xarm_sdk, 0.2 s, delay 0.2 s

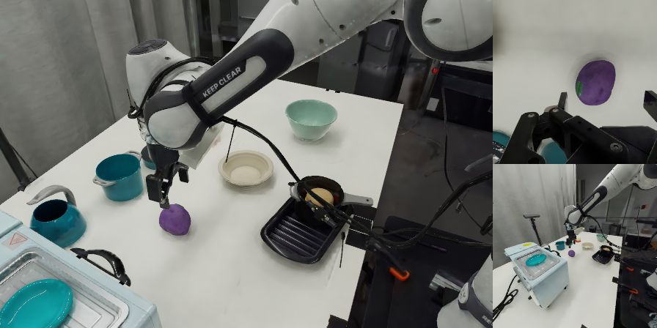R 652 9 118, -1 -1 -100, -10 100 -1, 87. Camera 257 481 682, 33 -71 -62, -91 -42 0
arm.set_servo_cartesian([651.5, 8.9, 118.5, -179.2, -0.8, -174.5])
arm.set_gripper_position(847)

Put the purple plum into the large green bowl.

arm.set_servo_cartesian([659.2, 11.2, 96.2, -180.1, 0.1, -174.7])
